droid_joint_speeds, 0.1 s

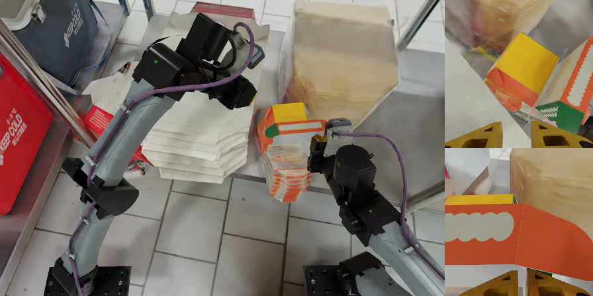R joints 21 51 29 -1 14 6, 314 -254 199, 92 9 -39, 9 -100 0, 1. L joints -41 135 161 -75 20 -2, 376 -74 301, 24 -67 -71, -77 -58 28, 14. Camera -34 -18 875, 43 0 -90, -1 -100 0

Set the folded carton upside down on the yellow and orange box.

[0.00, 0.08, -0.14, 0.24, 0.03, 0.01, 1.00, 0.00, -0.01, -0.02, 0.00, 0.00, 0.00, 0.86]
